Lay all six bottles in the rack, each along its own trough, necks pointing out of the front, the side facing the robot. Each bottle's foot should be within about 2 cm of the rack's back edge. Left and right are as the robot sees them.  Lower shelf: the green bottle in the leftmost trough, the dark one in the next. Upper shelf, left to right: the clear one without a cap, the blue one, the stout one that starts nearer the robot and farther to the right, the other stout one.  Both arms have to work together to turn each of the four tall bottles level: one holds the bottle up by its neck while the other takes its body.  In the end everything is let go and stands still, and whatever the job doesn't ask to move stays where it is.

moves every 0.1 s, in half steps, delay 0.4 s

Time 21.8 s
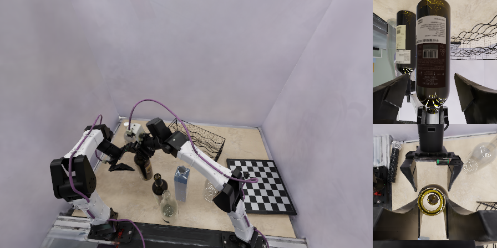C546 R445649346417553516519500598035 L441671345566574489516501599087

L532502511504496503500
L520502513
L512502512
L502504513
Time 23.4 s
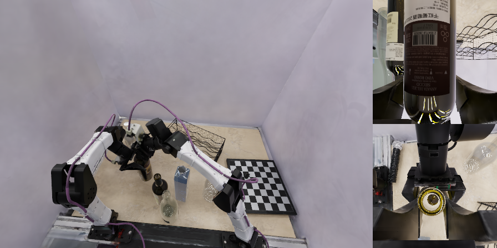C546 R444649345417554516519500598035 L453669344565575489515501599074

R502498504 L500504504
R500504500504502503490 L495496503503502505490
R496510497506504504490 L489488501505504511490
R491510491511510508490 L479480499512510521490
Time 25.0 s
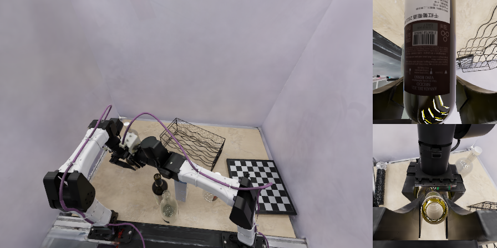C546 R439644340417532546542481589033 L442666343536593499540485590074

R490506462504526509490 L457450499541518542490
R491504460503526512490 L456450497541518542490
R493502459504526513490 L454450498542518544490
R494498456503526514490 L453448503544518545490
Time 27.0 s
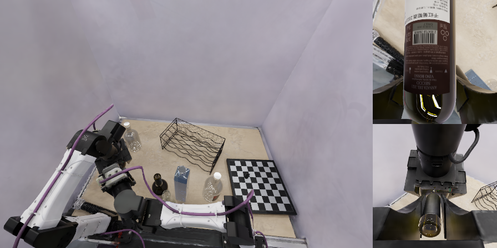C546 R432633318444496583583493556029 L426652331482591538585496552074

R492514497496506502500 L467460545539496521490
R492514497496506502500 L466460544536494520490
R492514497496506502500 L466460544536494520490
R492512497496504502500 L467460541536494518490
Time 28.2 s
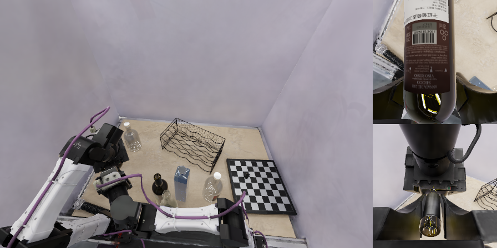C546 R431632317450492586586499550029 L423648332476583550589497546074

R497518495500498491500 L484486526514490506490
R496520493499498489500 L486488520512490507490
R496520491501498488500 L486488518510490506490
R497520490501498488500 L486490516510490506490
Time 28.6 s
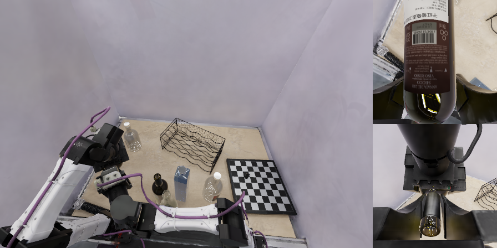C546 R431632317451492587587501550029 L423648333475582552589498546074

R497520490501498488500 L486490516510490506490
R497520490501498488500 L486490516510490506490
R497520490501498488500 L486490516510490506490
R497520490501498488500 L486490516510490506490
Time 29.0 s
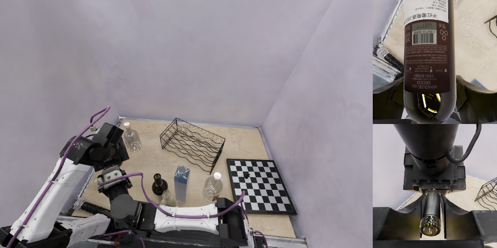C546 R431632318451492587587502549029 L423647334475581553589498546074

R497520490501498488500 L486490516510490506490
R497520490501498488500 L486490516509490505490
R497520490501498488500 L486490516509492505490
R497520490501498488500 L487490515509492505490
R497520490501498488500 L487490515509492505490
R497520490501498488527 L486490516509490505490
R497520490501498488527 L487490515509490505490
R496520491503496488521 L490494512508490503490
R496518500503496488500 L502504495498494496490
R498518505503498488500 L507510488492498493490
R498518505503498488500 L510512484492498493490
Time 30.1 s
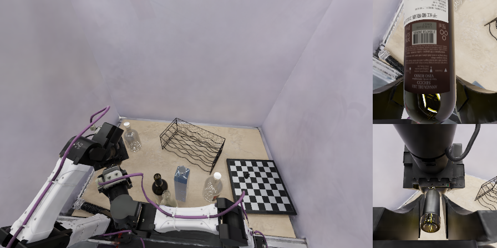C546 R431632317452492587587503548043 L421646336472578555589499546074

R498516505503498488500 L510512484492500493490
R498514505502498490500 L509510487492500493490
R497512504501498493500 L508510489493502495490
R502510495 L509506491494504496490
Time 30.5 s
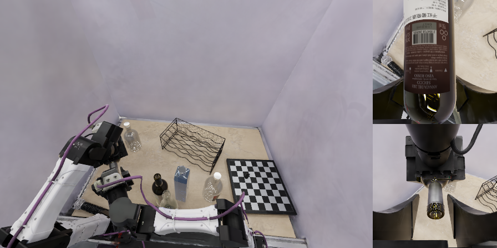C546 R431632316452492587587502549054 L419644338468575558587499549074

R508510489 L507504496
R519508471 L504502498
R532500456
R545484433499502507500
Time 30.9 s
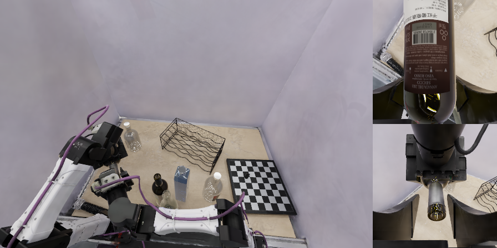C546 R430633315450494586587498550054 L420645337469577556587499550074

R555466417501502515500
R551452435499504521500
R552452452495504518509
R551460468492504511509
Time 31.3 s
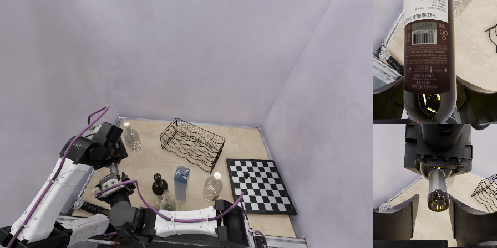C546 R432641313448498586585491551054 L420646336470578555587498550074

R555470480487502502507 L505506506499508503490
R554476483482498495500 L511514508497514504490
R550482493477496489500 L518528514496526506490
R548494503474494484500 L527542518495534507490
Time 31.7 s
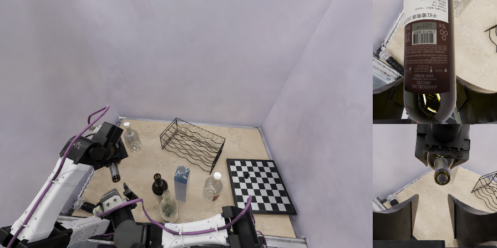C546 R436639302446496584584491554056 L420646336470578555587498550074

R546500511471494481500 L535552521495544507490
R545498516468492480500 L541552525498550505490
R553494523464494480500 L543552528501554506490
R560492522461494479500 L544554532503556505490
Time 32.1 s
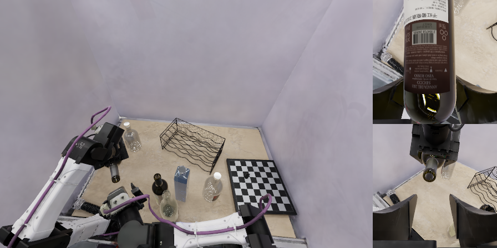C546 R444636300445504583583491555063 L421648337471579554589502545074

R566492517456494479500 L548558534503558505490
R572496511453496476500 L550562538503560505490
R580500505451498473500 L552564539504560505490
R586502503450498471500 L555566540506562504490
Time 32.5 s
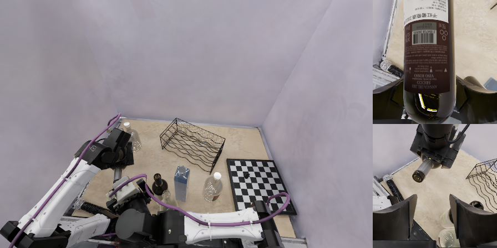C546 R450637303443523579579488560063 L425659338478581554597510524074

R588510497450500471500 L556566542508562503490
R585524496450502466500 L559566543508562503490
R577536494452502466500 L560564544509562500490
R567544492454504465500 L563564547509560500490
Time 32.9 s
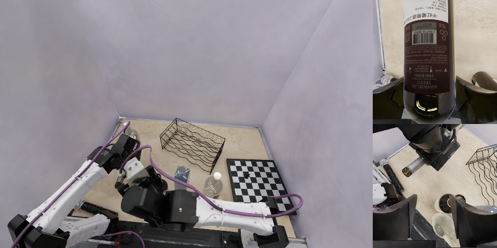C546 R459635307445545570576492565063 L429671341487584553599516498074

R555550495460504468500 L564564549509558500490
R543546497465504475500 L564558549508554498490
R528532498477504485500 L556534542509542496490
R506530504488504493500 L553524541510534493490
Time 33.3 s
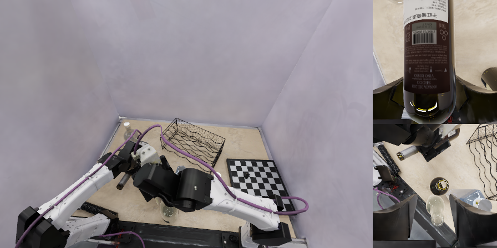C546 R471634308452565558575496566063 L434683344498585553594521471074

R487526511496504500500 L551518540512528492490
R479528517 L548520539511524490490
R477520518500504504500 L540518527509520491490
R477504518504506507500 L536512524506514490490
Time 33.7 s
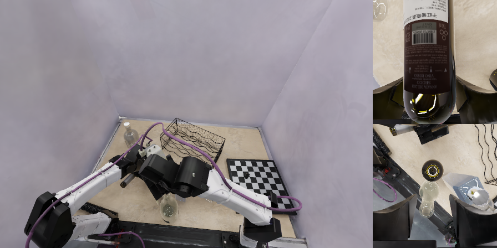C546 R478640309462579547575497566063 L438693347504587550585523453074

R479494517504506509500 L535504525508510489490
R480496514506504508500 L536502529507508488490
R482496513505504506500 L536500529507508488490
R482496513505504506500 L537496531507508488490
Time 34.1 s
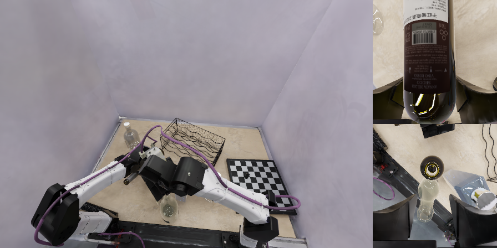C546 R478645309465583544575497566063 L442697351508586551580525445074

R487496511504504505500 L538492533509508487490
R489498510504504503500 L538488533511506486490
R494500510 L537480531511506486490
R496500506 L536476527511506486490
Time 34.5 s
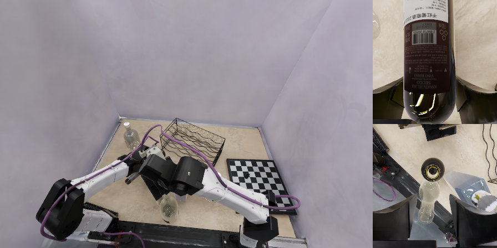C546 R477645309463582544575498566063 L443700353508587550579525444074

R500496504 L534476524511506486490
R502494504 L534474524511506486490
R501492502 L532474524511506486490
R502494499 L531476523510506488490
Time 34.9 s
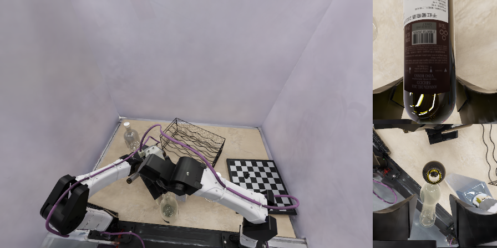C546 R476645310463581545575498566063 L444702354508587549578525443074

R502494499 L523478520508504489490
L516484514507502492490
L506492508
hold
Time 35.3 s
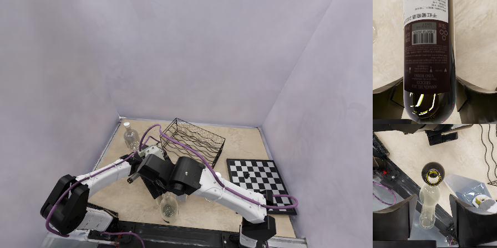C546 R476645311463581546576498565063 L445702355511586550578524442074

L496500497
L495500498
L495500498
L495500498
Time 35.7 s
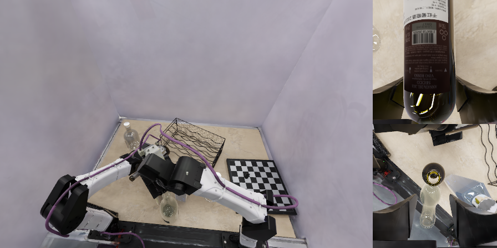C546 R475645311462580546576498565063 L448699357515584553578523442074

L496500497
hold
hold
L496500497
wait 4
L500496500497502504490
L502494504496504506490
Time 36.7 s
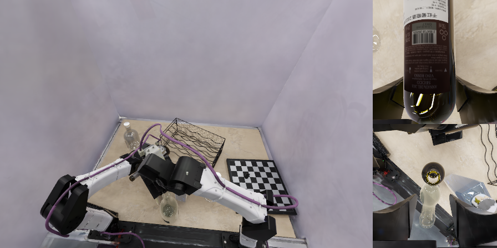C546 R476645310463581546576498565063 L448699357515583553578523442074

L507492510496504506490
L510492520
L512494525
L514502524
L512506521
L512506521497502504490
L513504522501500502490
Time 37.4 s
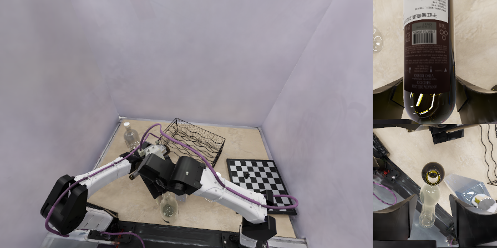C546 R476645310463581546576498565063 L449697358515584553578523441074

L513504522
L515508526506502499490
L517512530510502497490
L520518532514500493490
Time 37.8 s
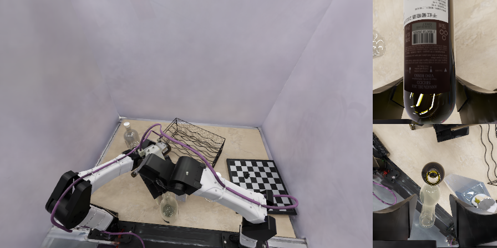C546 R476645310463581546576498565063 L450697361515584553578523441074

L519528531516500492490
L519540531522500489490
L520544532523500489490
L521548534525500488490
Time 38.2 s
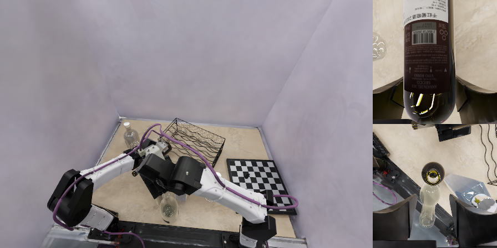C546 R476645310463581546576498565063 L451697363516583554578523441074

L521546534525500488490
L524544540523500489490
L525538541523500489490
L532528551520500490490
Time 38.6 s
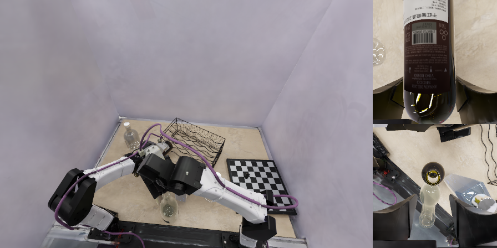C546 R476645310463581546576498565063 L453700365519578559579524443074

L535522558518500491490
L540516563514500493490
L544508572513500494490
L551494582513502494490
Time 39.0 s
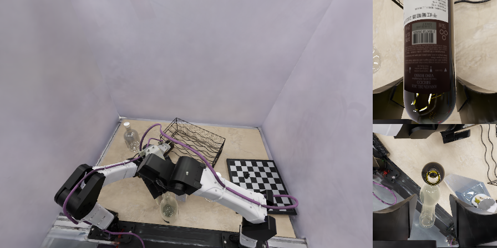C546 R476645310463581546576498565063 L455706370523571566580525446074

L553494581511502495490
L551496577511502495490
L549496572511502495490
L543500561509502496490
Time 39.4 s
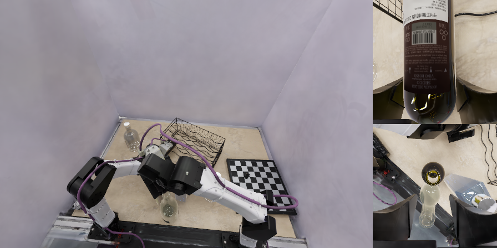C546 R476645310463581546576498565063 L459710377523569569580526447074

L537502553507500496490
L528504540507500496490
L522508527507500496490
L515510517505500497490
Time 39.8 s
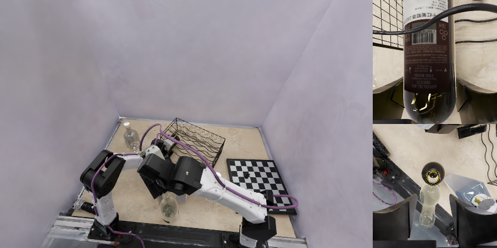C546 R476645310463581546576498565063 L464711386524567570581526447074

L514510515505500497490
L512510516505500497490
L512510514505500497490
L512510514505500497514
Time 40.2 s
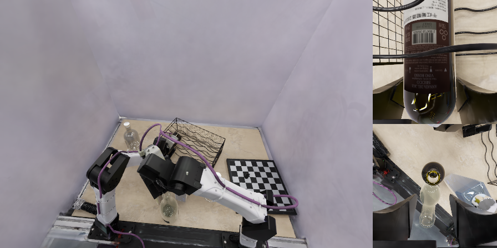C546 R476645310463581546576498565063 L466712390525567570580526447074

L511508513505500497512
L511508513504500498512
L504522500
L496540487489500505500
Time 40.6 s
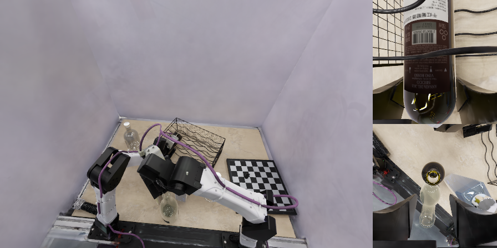C546 R476645310463581546576498565063 L467712390525566571580526447074

L491544482487500506500
L491540482487500506500
L491534482489500505500
L492526484491500504500
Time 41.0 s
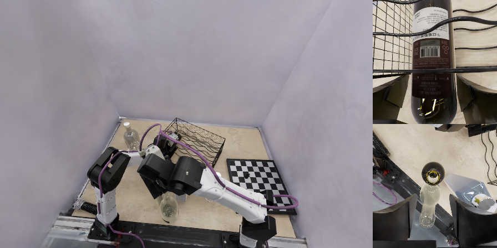C546 R476645310463581546576498565063 L469707394528560575581527449085

L486518476491500504500
L482514467491500504500
L469506446491498504500
L458498427491498504500
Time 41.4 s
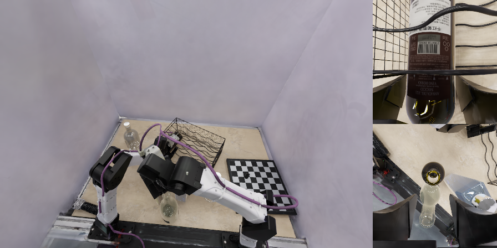C546 R476645310463581546576498565063 L469710394527561574581527448085

L448488412492498506500
L448484412491498504500
L456482428493498504500
L465482442495498503473
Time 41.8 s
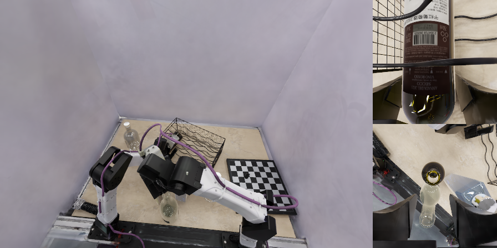C546 R476645310463581546576498565063 L467712391526564573581527448085

L469484451496498502473
L470488452496498502480
L473490458
L476488465
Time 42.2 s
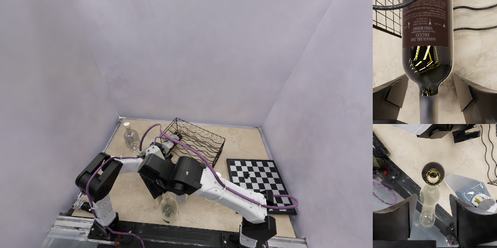C546 R476645310463581546576498565063 L461711380524567570581527447082

L481490471
L481490474
L482492473498498501500
L480490472
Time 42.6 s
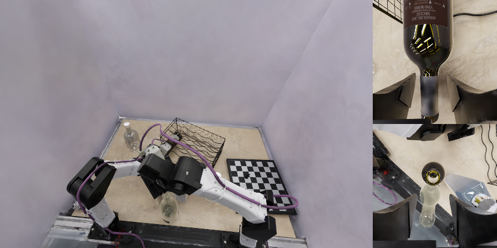C546 R476645310463581546576498565063 L458710374523569569580527447058

L482490473
L484494477
L486494480
L488496484
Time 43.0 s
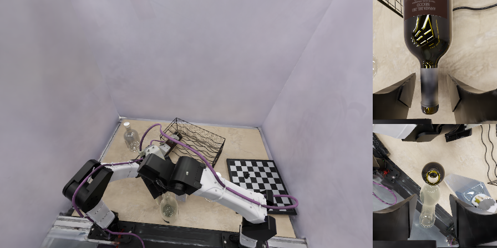C546 R476645310463581546576498565063 L457709372523569569580527447058

L488496486
L489496487
L489496487
L492494488
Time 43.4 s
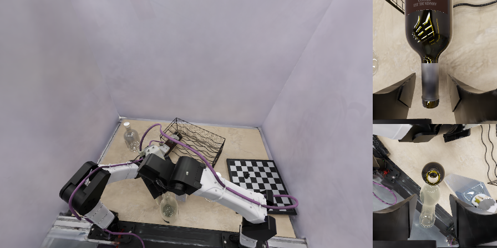C546 R476645310463581546576498565063 L456709371522569569580527447058

L496496493
hold
hold
L497504499
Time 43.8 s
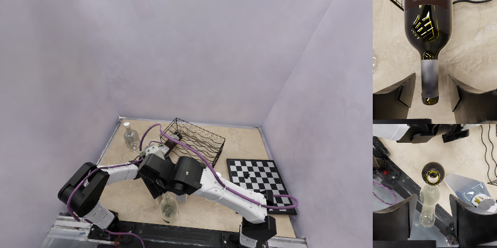C546 R476645310463581546576498565063 L455709369522569569580527447058

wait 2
R488520512 L500502500499498498500
R477542525
R468558535 L500502500499498498460
R463568538 L500502500499498498460
R460558533 L500502500500498500460
R459556529 L500502500500498500473
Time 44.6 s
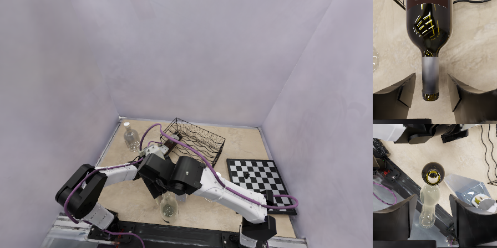C546 R476645311463581546576498565063 L455708369522569569581526447058

R462550523 L500502500500498500473
R467548518 L498502501500498500473
R475544512 L501506502504498498490
R481540507497498495500 L504510503507498496490
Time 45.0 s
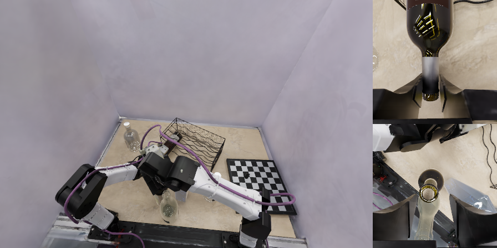C546 R473652316463580547577499563063 L455708369522569569581526448027

R487534502496498493500 L506516508507498496490
R491528500496498493500 L508518516505498497490
R493530499496498493460 L511520523
R493528499496498493460 L512520525
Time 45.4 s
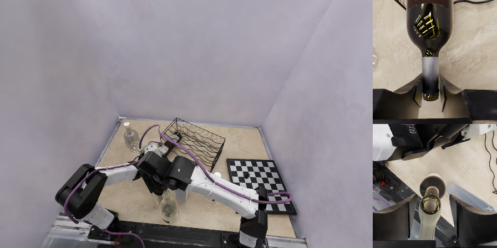C546 R470654318461579547577500564063 L455708369523569569581526448027

R493530499498498492460 L510516520
R493528499498498492472 L511508522
R494530501498498492472 L514502524
R494530501498498492472 L516498528
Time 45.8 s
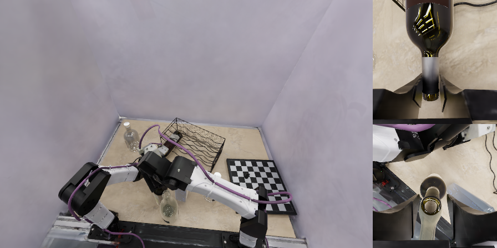C546 R470654318461579547577500564041 L456710370523566571582525449027

R495528503498500492490 L520496532
R494528501498498492490 L524494535
R495528503498500492490 L523494533
R496528502496500493490 L520494528
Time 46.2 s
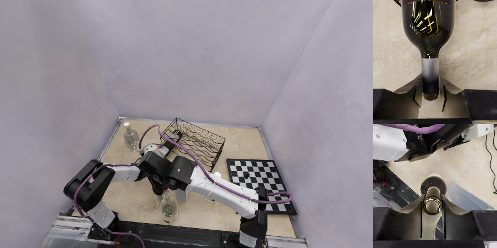C546 R470654318460579547577501564028 L455713371522568570583526450027

R500528500496500493490 L518494523
R500528500496500491490 L516494519
R501528497496500491490 L516494519
R502528499496500491490 L515494517
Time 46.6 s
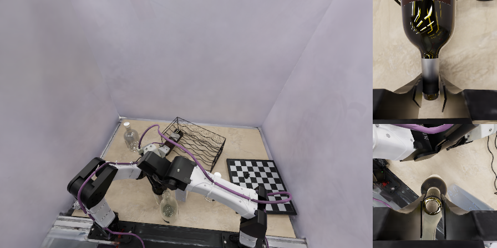C546 R469654318460578547577501564028 L456713373521567571583526450027

R502528499496500491490 L512494512
R502528499496500491490 L510494506
R501528497496500491490 L506494504
R501528497496500491490 L506496504
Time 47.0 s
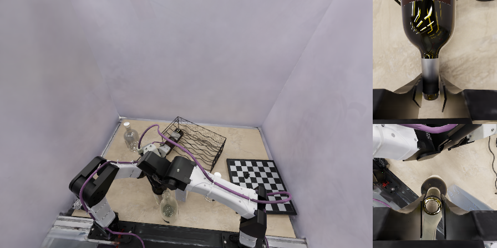C546 R469654319460578547577501564028 L457713374521567571582527450027

R501528497496500491490 L506496504
R502528499496500491490 L505496502
R502528499496500491490 L505496502
R502528499496500491490 L505496502
R501528497496500491490 L505496502
R501528497496500491490 L505496502
R501528497496500491490 L505496502
R502528499496500491490 L505496502
R502528499496500491490 L505496502
R502528499496500491490 L509498509
R502528499496500491490 L512498514
R498514501496500491490 L515496522
R495502503496500491490 L516496523
R488474508496500491490 L512492521
R485448510496500493490 L509490518
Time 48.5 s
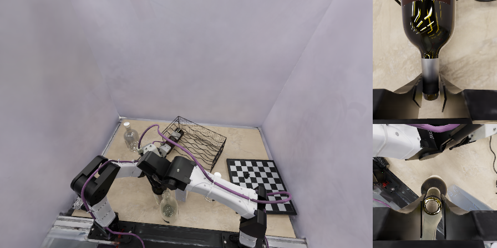C546 R469654319460578547577501564028 L458713375521567571583527450027

R500436513497492495490 L505490511
R518424514500484500490 L501492506
R536424514503472505490 L497494504
R537422517506462508490 L496494502
